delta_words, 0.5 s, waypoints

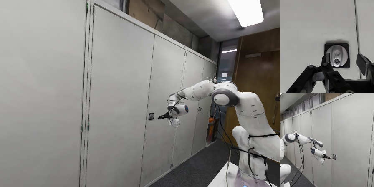R 260 356 1117, -48 54 69, -82 0 -57, 53. Camera 832, 1 9 100, 100 -9 0

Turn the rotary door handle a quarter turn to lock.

R right 1 up 2 near 1 tipleft 1 open 1
